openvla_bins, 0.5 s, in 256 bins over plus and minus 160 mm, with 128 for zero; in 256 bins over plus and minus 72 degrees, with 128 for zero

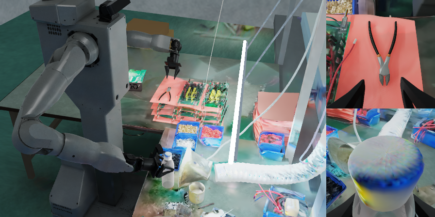R 28 266 1692, 88 14 46, 33 52 -79, 52. L 49 -199 2338, -17 97 -16, -97 -14 21, 45. Camera 1362, 0 -83 -56

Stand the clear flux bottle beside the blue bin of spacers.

135 135 198 129 143 138 84 128 128 128 128 128 128 126
